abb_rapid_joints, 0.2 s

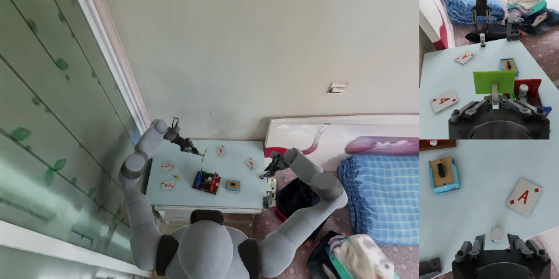R joints 43 43 -114 70 62 -8 -49, 542 -335 69, 12 34 -93, 94 -35 -1, 42. L joints -29 -64 91 -37 -71 -19 80, 607 92 197, -19 -73 -66, -97 25 -1, 10. Camera -103 -24 1396, 56 3 -83, 3 -100 -2
T_ROB_R: MoveAbsJ [42.5,42.6,-114.3,69.9,62.4,-8.3,-49.3], vmax, fine, tool0;
T_ROB_R: g_MoveTo 42.0;
T_ROB_L: MoveAbsJ [-29.4,-64.1,90.7,-36.8,-71.1,-18.6,80.4], vmax, fine, tool0;
T_ROB_L: g_MoveTo 9.8;

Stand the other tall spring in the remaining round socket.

T_ROB_R: MoveAbsJ [42.3,42.9,-114.1,69.8,62.6,-8.4,-49.1], vmax, fine, tool0;
T_ROB_R: g_MoveTo 10.2;
T_ROB_L: MoveAbsJ [-29.7,-64.3,91.4,-36.8,-71.1,-18.7,80.3], vmax, fine, tool0;
T_ROB_L: g_MoveTo 0.0;
